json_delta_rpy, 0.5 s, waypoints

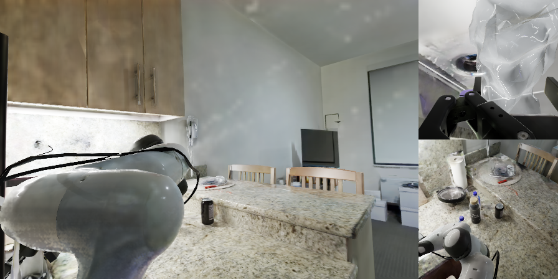R -112 661 145, -59 23 -77, -41 -91 5, 75. Camera -89 -318 567, 71 70 3, 70 -71 -4

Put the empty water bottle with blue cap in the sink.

{"arm": {"position": {"x": 159.0, "y": -105.4, "z": 113.3}, "rotation": {"roll": -9.1, "pitch": 0.1, "yaw": -19.5}, "grip": 1.00}}
